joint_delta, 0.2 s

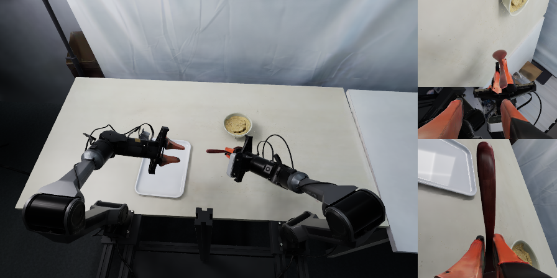R joints 31 75 -20 -40 -27 -19, 243 -69 153, 57 67 -48, 74 -15 66, 10. L joints -4 68 -31 -71 64 -10, 196 104 209, 19 -84 -50, 61 -30 73, 35. Camera -195 -21 931, 53 3 -85, 7 -100 1

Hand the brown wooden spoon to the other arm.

R440565505380259572490 L426537469423505384501
